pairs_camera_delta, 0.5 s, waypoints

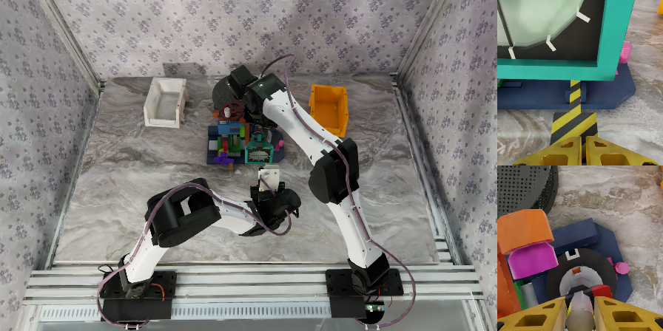R 49 -138 979, 16 6 99, 96 24 -17, 15. L 57 29 1009, 1 -66 75, 100 -2 -3, 0. Camera 947, -1 -49 -87

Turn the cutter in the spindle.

R: position x=+0 y=+0 z=+0 rotation rx=-0.1 ry=+0.0 rz=+0.0 grip=-5 | L: position x=-3 y=+14 z=+30 rotation rx=-2.1 ry=-1.5 rz=+2.0
